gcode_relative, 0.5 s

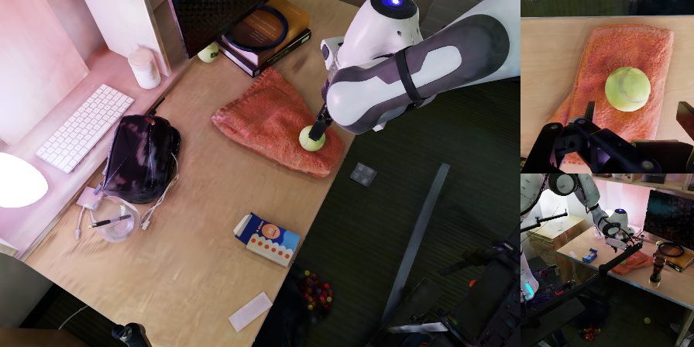R 646 -82 136, 13 4 -99, -29 96 0, 87. Camera 413 351 804, 32 -32 -89, -69 -72 1

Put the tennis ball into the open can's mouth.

G91 G1 X6.8 Y2.3 Z-35.4
